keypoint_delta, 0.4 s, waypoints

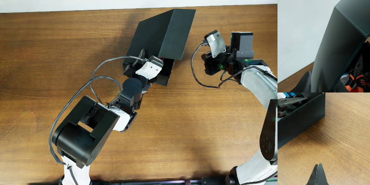R 237 817 453, -37 74 56, 85 4 52, 0. L 20 760 432, 25 4 97, 87 43 -24, 22. Camera 924, 0 93 36, 100 0 0

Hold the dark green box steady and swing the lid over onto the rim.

R527512478465477497460477503 L527539485492535499496495503
